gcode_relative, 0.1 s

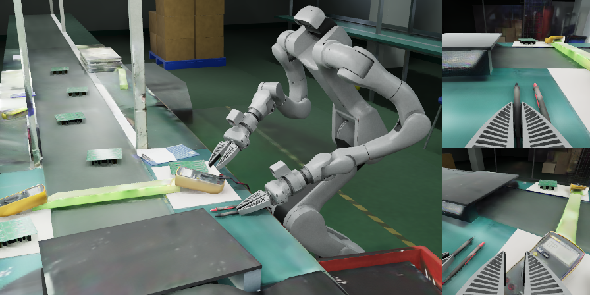R 399 28 112, 75 38 -54, 45 -89 0, 30. L 375 220 15, 94 -1 -35, -1 -100 1, 11. Camera 997 1676 819, -33 -88 -34, -94 35 0

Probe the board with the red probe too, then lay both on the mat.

T1 G91 G1 X0.0 Y0.0 Z0.0 A0.0 B0.0 C0.0 S30.1
T2 G91 G1 X0.0 Y0.1 Z4.3 A0.4 B0.0 C-0.6 S0.0
